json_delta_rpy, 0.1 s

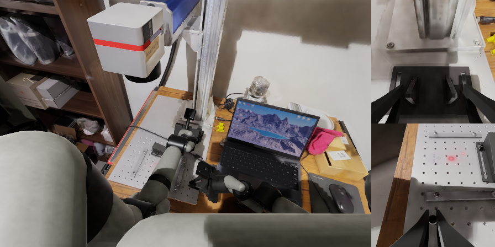R 356 24 69, 22 83 -52, 97 -25 2, 8. L 622 24 59, 78 -24 -59, -30 -95 -2, 68. Base. Camera 66 60 692, 69 -2 -73, 0 -100 2

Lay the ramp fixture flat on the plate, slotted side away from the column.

{"right": {"grip": 0.00}, "left": {"position": {"x": -9.2, "y": 5.5, "z": 10.4}, "rotation": {"roll": 0.8, "pitch": 0.5, "yaw": -0.7}, "grip": 0.65}}
